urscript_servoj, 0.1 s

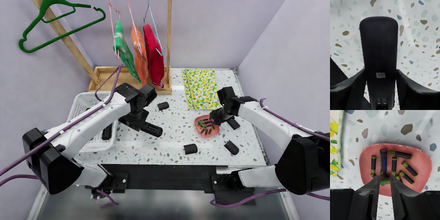R joints 9 93 61 -46 12 79, 309 -249 66, 21 -16 -96, -93 -33 -15, 16. L joints -35 96 82 -80 -17 -103, 250 151 142, 11 27 -96, 92 -38 0, 50. Camera 29 26 703, 47 0 -88, 1 -100 0
servoj([0.1645, 1.6208, 1.0569, -0.8105, 0.2043, 1.3827]) # right
rq_move(207) # right
servoj([-0.6097, 1.6669, 1.4235, -1.3897, -0.2923, -1.7996]) # left
rq_move(107) # left

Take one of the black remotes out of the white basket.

rq_move(209) # right
servoj([-0.6688, 1.7722, 1.5396, -1.4385, -0.2798, -1.9050]) # left
rq_move(235) # left
